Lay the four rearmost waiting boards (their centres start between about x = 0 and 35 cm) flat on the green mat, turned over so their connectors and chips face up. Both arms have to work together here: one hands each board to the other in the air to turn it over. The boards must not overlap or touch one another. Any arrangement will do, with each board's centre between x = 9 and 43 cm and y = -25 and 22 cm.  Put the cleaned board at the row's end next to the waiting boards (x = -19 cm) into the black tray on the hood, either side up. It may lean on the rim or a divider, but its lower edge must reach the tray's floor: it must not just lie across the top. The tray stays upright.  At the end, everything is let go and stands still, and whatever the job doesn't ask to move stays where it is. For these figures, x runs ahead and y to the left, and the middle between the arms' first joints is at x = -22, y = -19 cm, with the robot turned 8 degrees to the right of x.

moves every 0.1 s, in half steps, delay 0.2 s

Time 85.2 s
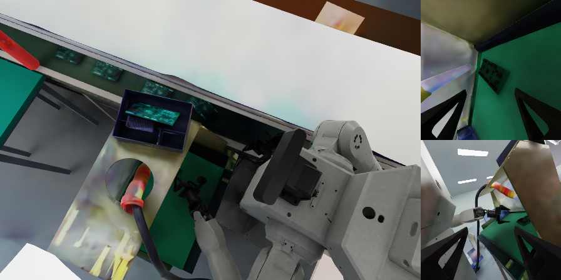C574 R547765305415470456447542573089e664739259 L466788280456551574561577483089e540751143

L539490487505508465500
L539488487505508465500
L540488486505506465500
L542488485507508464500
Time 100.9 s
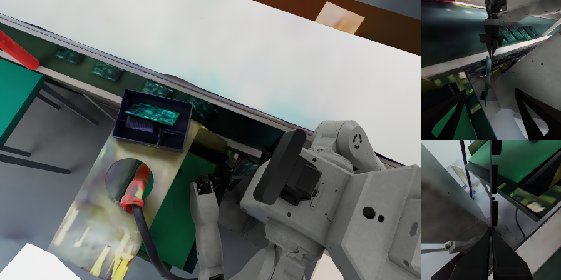C574 R568806302440555442450531581002e668735259 L534780288575560528554469422090e510757165

L509516508498504504500
L513512506497504502500
L511506507e484498512
L508506509499504503500e481496511
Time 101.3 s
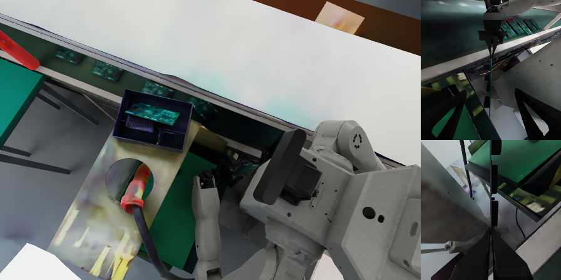C574 R568806302440555442450531581002e668735259 L536783290574563524552469420090e507757170

L504506507
L504508507
L505506504498502501500
L504502502498502501460
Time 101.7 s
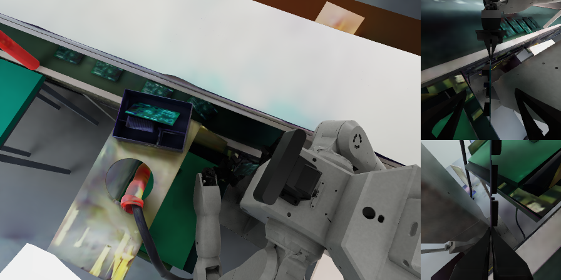C574 R568806302440555442450531581002e668735259 L538784292574564522551469419090e505757172

L501500502501502502460
L497500502501500502460
L497498502501500502460
L498498501501500502461
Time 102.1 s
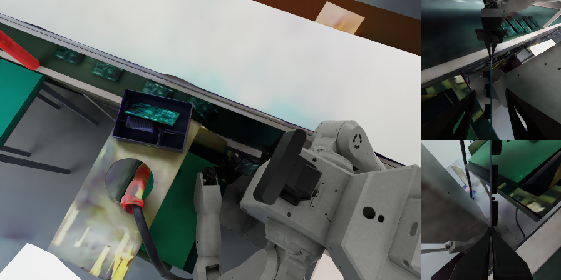C574 R568806302440555442450531581002e668735259 L539785292574564521550469419047e505758172

L498498501501500502478
hold
hold
hold
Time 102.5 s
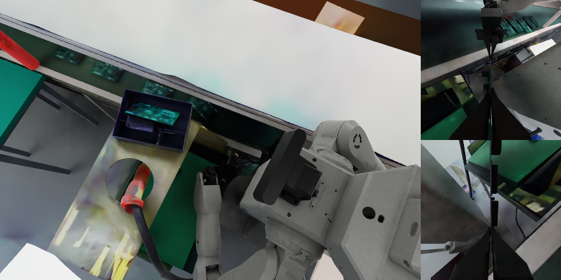C574 R568806302440555442451531581002e668735259 L539785292574564521550469419002e505758173

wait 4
R500500500500498500540
R500500500500498500540
R499500503500500500540
R499502503500502500540 L505498497
R500502500501502502540 L505498497
R500500500501500502530 L503498498
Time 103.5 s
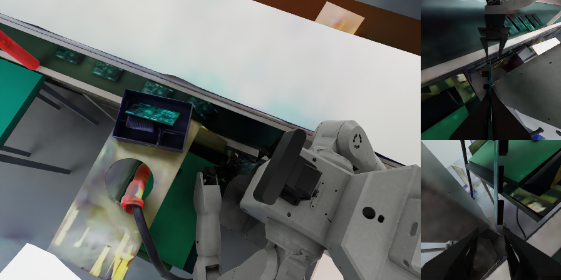C574 R569806302440555441450532580052e668735259 L538786293572566522551470419003e505758173

R498500501500500500514
hold
hold
hold
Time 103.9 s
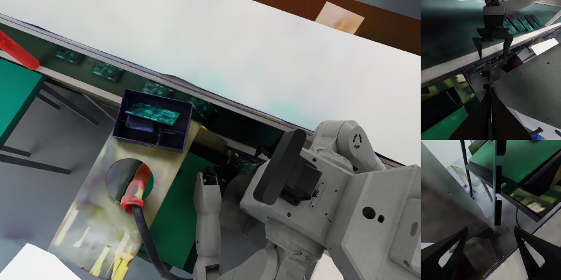C574 R569806302440555442450531581089e668735259 L538785292573565522551470419003e505757172

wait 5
L466472490501496502498
L430446478505494504498
L411448478508490514498
L414470483509486523498
L441482486507488519498
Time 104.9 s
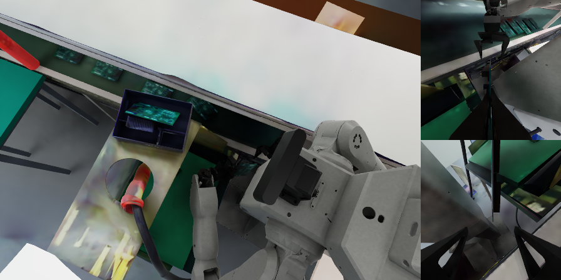C574 R569806302440555442450531581089e668735259 L531779290572565525553471420002e503755169

L446486483508490521498
L435490484509486527498
L449494488506488522498
L449496488507490524498
